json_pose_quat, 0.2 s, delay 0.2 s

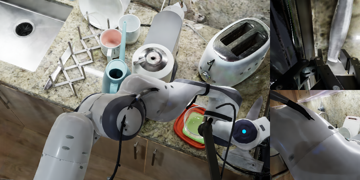R 400 -620 27, 23 -32 -92, 36 91 -23, 38. Camera -27 -217 1256, 45 3 -89, 7 -100 0
{"arm": {"position": [0.400, -0.620, 0.027], "rotation": [0.145, 0.163, 0.966, -0.142], "gripper": 0.038}}

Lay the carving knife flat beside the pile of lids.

{"arm": {"position": [0.398, -0.617, 0.027], "rotation": [0.144, 0.164, 0.966, -0.140], "gripper": 0.037}}
